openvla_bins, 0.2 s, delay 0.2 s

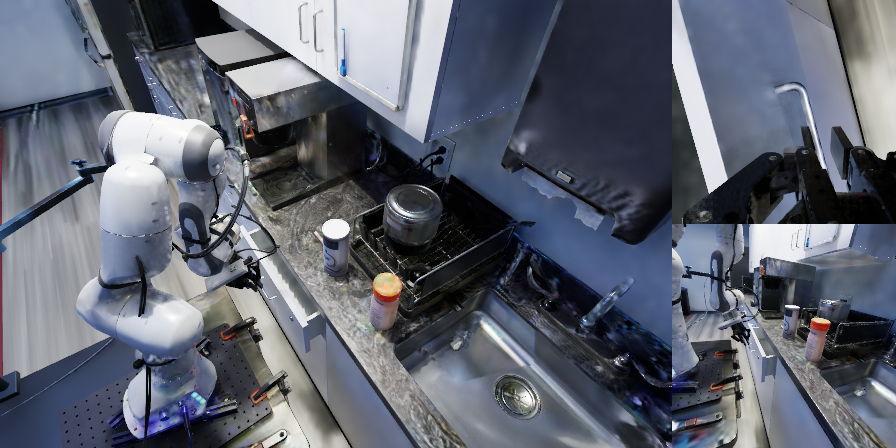R -266 211 1229, 49 64 59, -85 50 16, 20. Camera 1127, 0 -70 -71

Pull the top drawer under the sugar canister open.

127 117 123 138 142 152 58
